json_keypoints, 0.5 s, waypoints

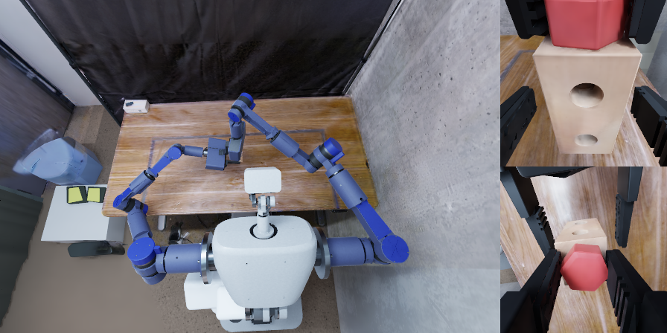R 452 85 250, -1 2 -100, 98 -21 -1, 24. L 452 92 203, -6 -96 -26, -100 6 0, 54. Camera -22 38 1186, 39 0 -92, -4 -100 -1
{"right": {"points": [453.2, 83.5, 370.1, 430.7, 89.9, 250.4, 473.8, 80.8, 249.9]}, "left": {"points": [458.9, 207.5, 234.0, 415.1, 94.1, 202.8, 488.6, 89.6, 202.8]}}

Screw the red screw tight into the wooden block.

{"right": {"points": [453.2, 83.1, 370.1, 438.1, 88.3, 250.3, 466.4, 82.4, 250.0]}, "left": {"points": [459.9, 243.6, 249.9, 415.2, 130.3, 218.5, 490.6, 125.8, 218.4]}}
